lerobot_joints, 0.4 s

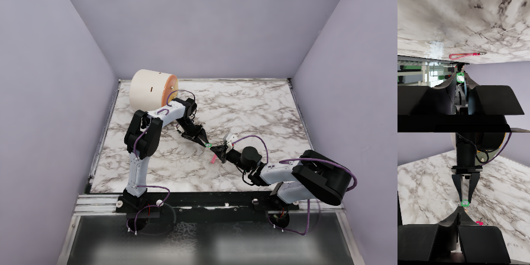R joints 48 83 11 66 -5 0, 226 -29 104, 60 79 -11, 80 -60 -1, 2. L joints -30 123 91 -63 38 -79, 270 11 70, -37 -48 -79, 79 -61 1, 20. Camera -113 44 852, 49 -1 -87, -1 -100 0
{"right_j1.pos": 47.9, "right_j2.pos": 82.8, "right_j3.pos": 11.3, "right_j4.pos": 65.8, "right_j5.pos": -5.2, "right_j6.pos": -0.4, "right_grip.pos": 2, "left_j1.pos": -29.6, "left_j2.pos": 123.4, "left_j3.pos": 90.6, "left_j4.pos": -63.2, "left_j5.pos": 38.1, "left_j6.pos": -78.7, "left_grip.pos": 22}

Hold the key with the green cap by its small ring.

{"right_j1.pos": 48.0, "right_j2.pos": 82.9, "right_j3.pos": 11.3, "right_j4.pos": 65.3, "right_j5.pos": -4.5, "right_j6.pos": -0.8, "right_grip.pos": 1, "left_j1.pos": -29.6, "left_j2.pos": 123.5, "left_j3.pos": 90.4, "left_j4.pos": -64.6, "left_j5.pos": 38.5, "left_j6.pos": -78.5, "left_grip.pos": 9}
